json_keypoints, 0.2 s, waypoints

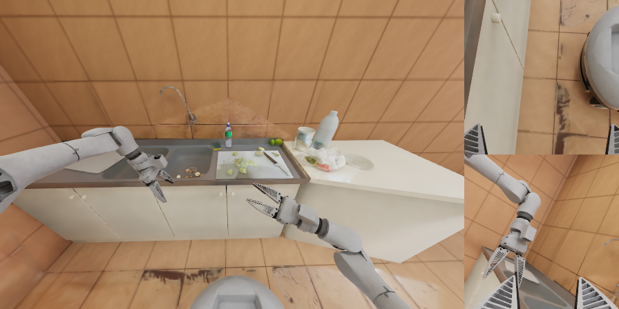R 405 -60 196, 41 88 21, 77 -47 43, 59. L 524 361 79, 3 -32 -95, -100 -9 0, 119. Base. Camera 51 25 611, 84 0 -54, 0 -100 0
{"right": {"points": [355.7, -166.0, 170.3, 375.1, -41.5, 178.6, 435.9, -78.2, 212.7]}, "left": {"points": [520.1, 399.8, 192.4, 455.0, 354.7, 78.7, 593.0, 367.0, 79.3]}, "base": [0.0, 0.0, 0.000]}

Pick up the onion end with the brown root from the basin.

{"right": {"points": [355.6, -166.1, 170.1, 374.5, -41.2, 178.1, 436.4, -78.6, 212.8]}, "left": {"points": [520.1, 399.6, 192.5, 455.0, 354.8, 78.7, 593.0, 367.1, 79.3]}, "base": [8.9, 3.8, 0.000]}
